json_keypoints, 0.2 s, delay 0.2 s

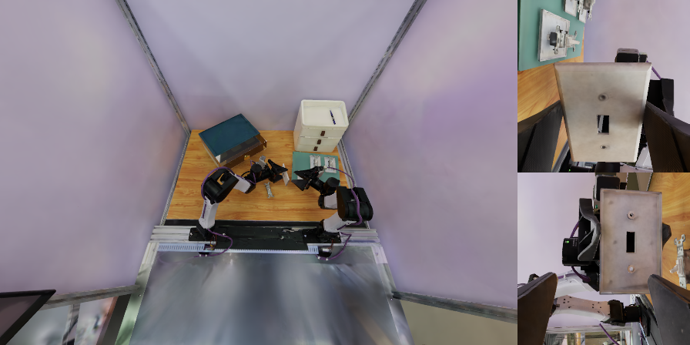R 287 -170 153, 64 77 -2, -3 0 -100, 85. L 332 -110 118, 49 -86 -14, 7 -12 99, 69. Camera -158 25 954, 50 1 -86, 2 -100 0
{"right": {"points": [209.9, -261.5, 155.3, 288.4, -169.7, 205.6, 285.4, -169.4, 101.1]}, "left": {"points": [273.6, -6.7, 134.4, 335.0, -115.6, 162.2, 329.0, -104.9, 73.7]}}

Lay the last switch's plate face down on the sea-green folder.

{"right": {"points": [209.9, -261.5, 155.2, 288.4, -169.7, 205.9, 285.4, -169.4, 100.6]}, "left": {"points": [276.2, -8.6, 153.3, 334.5, -114.4, 188.6, 334.3, -112.6, 112.7]}}
